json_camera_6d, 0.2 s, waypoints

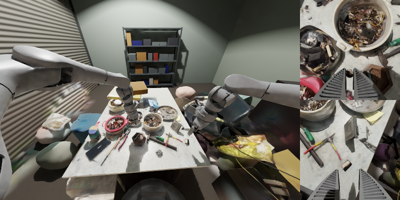R 300 229 614, -6 74 67, 87 -30 40, 52. L -115 197 731, 10 76 65, 65 44 -62, 18. Base. Camera 665, 0 -84 -54
{"right": {"position": [0.300, 0.229, 0.614], "rotation": [-0.492, -0.606, 0.625, 0.869, -0.296, 0.397], "gripper": 0.052}, "left": {"position": [-0.115, 0.197, 0.731], "rotation": [0.752, -0.481, 0.451, 0.652, 0.443, -0.616], "gripper": 0.018}, "base": [0.000, 0.000, 0.000]}

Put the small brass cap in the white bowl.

{"right": {"position": [0.300, 0.229, 0.614], "rotation": [-0.492, -0.605, 0.626, 0.869, -0.294, 0.398], "gripper": 0.051}, "left": {"position": [-0.098, 0.177, 0.733], "rotation": [0.750, -0.503, 0.430, 0.653, 0.457, -0.604], "gripper": 0.013}, "base": [0.000, 0.000, 0.000]}
